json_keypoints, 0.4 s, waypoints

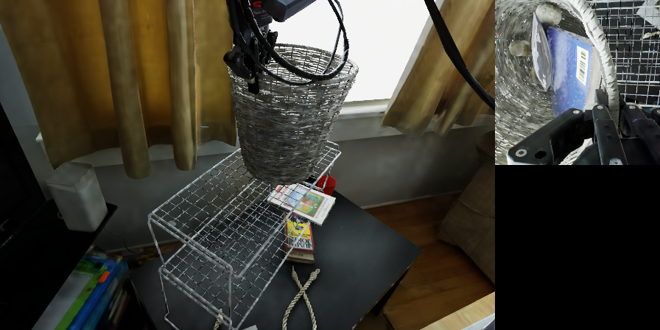R 495 224 653, 8 -17 -98, -54 82 -19, 11. Camera 8 435 858, 74 -31 -60, -35 -93 5
{"arm": {"points": [485.2, 244.5, 770.6, 503.1, 211.0, 655.8, 486.7, 236.1, 649.9]}}

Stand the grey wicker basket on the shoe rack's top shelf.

{"arm": {"points": [486.5, 253.6, 754.2, 502.2, 225.9, 638.0, 491.1, 242.3, 634.4]}}
